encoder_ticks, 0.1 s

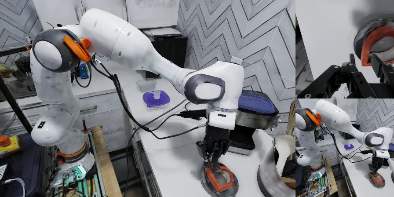R joints -27 11 -8 -107 -20 116 70, 458 -400 115, -22 -26 -94, 97 -13 -19, 33. Camera 139 -568 602, 35 74 -57, 90 -44 -2
1742,2177,1961,834,1819,3371,2845,33

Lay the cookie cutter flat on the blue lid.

1730,2226,1957,905,1847,3331,2813,33
